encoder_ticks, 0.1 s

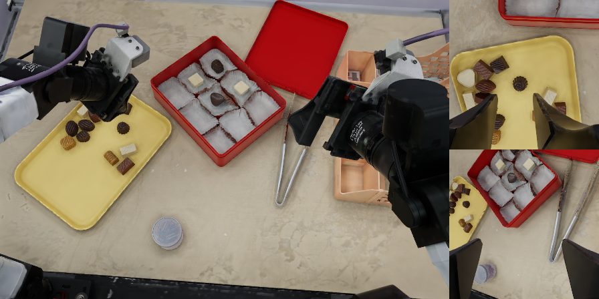R joints 18 57 60 -35 -5 28, 282 -177 263, 76 34 -56, 8 -90 -43, 87. L joints -14 91 66 -29 12 26, 374 194 123, 49 -34 -81, -66 -74 -9, 41. Camera -3 -43 808, 38 2 -92, 7 -100 1
2254,2700,2729,1646,1993,2370,87,1891,3088,2802,1716,2188,2342,41

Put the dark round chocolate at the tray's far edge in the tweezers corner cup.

2254,2700,2729,1646,1993,2370,87,1924,3082,2714,1791,2225,2390,41
